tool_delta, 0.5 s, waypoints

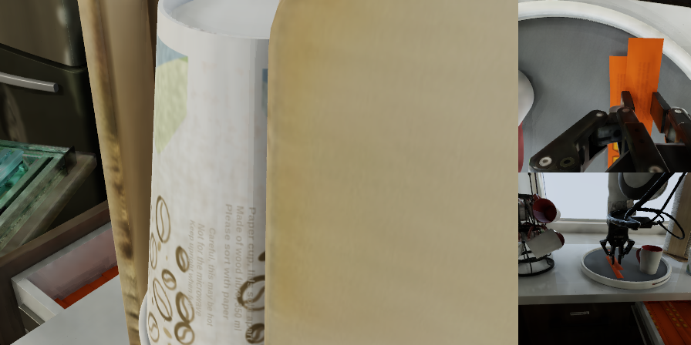R 163 398 780, -1 100 0, 56 1 83, 20. Camera 483, 0 53 85, 100 0 0

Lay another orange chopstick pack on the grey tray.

R438538515498499497480
